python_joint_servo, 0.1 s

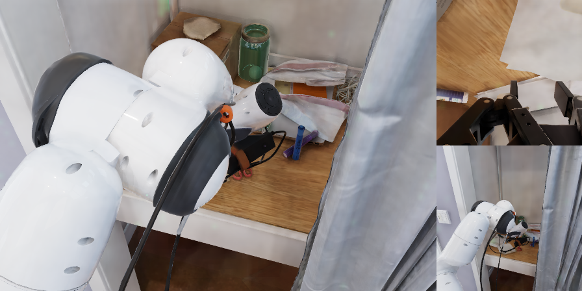R joints -12 42 22 -103 41 148 -105, 668 183 69, 13 59 -80, -97 26 4, 46. Camera 59 -275 877, 56 37 -74, 55 -83 0
arm.servo_j([-0.206, 0.740, 0.386, -1.800, 0.720, 2.576, -1.832])
arm.gripper.move(0.046)

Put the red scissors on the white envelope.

arm.servo_j([-0.179, 0.678, 0.338, -1.886, 0.774, 2.728, -1.663])
